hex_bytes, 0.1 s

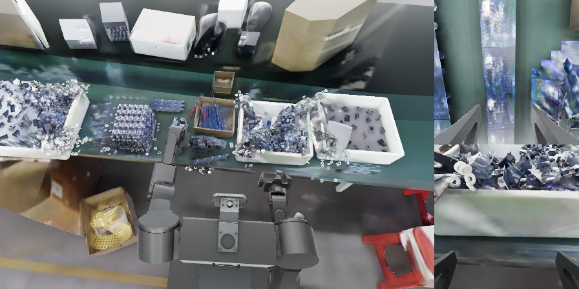R 286 1178 458, 5 37 93, 100 -1 -5, 99. L -174 1268 670, 3 98 17, 98 0 -18, 49. Camera 1291, 1 89 46, 100 -1 0

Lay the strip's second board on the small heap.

8008008008008008000278008008008008008007F7
